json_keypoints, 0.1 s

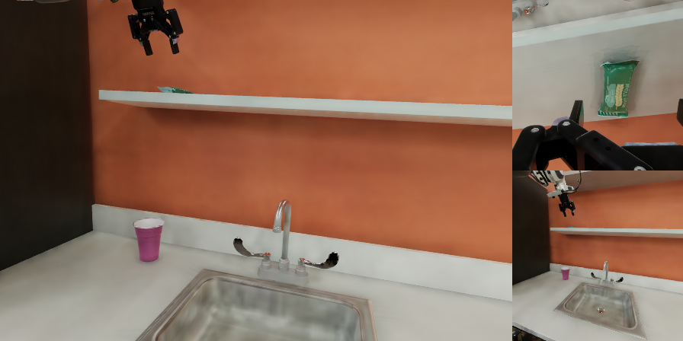R 687 121 614, 40 -8 -91, 18 98 -1, 87. Camera -87 -350 458, 96 24 -17, 25 -97 5
{"arm": {"points": [638.8, 131.0, 723.3, 677.4, 68.1, 614.6, 696.8, 173.5, 613.3]}}

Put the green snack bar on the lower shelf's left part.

{"arm": {"points": [639.7, 132.2, 724.6, 678.9, 69.6, 615.9, 698.1, 175.0, 614.9]}}
